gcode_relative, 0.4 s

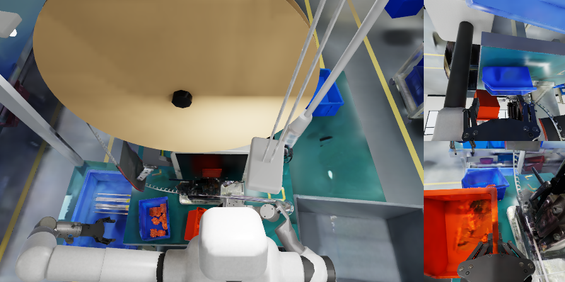R 233 68 387, 9 90 -43, 100 -9 3, 7. L 153 485 385, 11 -69 -72, 97 22 -6, 72. Camera -36 45 1550, 47 2 -88, 2 -100 -1

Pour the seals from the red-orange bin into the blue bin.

T1 G91 G1 X15.7 Y-106.6 Z-6.3 A-7.3 B3.8 C-0.8 S0.0
T2 G91 G1 X0.0 Y0.0 Z0.0 A0.0 B0.0 C0.0 S72.4
